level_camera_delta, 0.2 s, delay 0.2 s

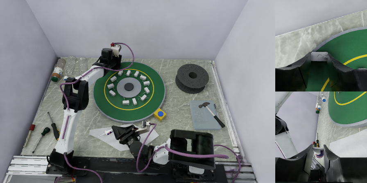R -107 752 276, -50 9 86, 35 93 11, 26. L -142 820 765, 30 51 80, 94 0 -34, 38. Camera 867, 0 84 54, 100 0 0

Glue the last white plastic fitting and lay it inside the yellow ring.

R500500500500500500494 L505487501499500500462
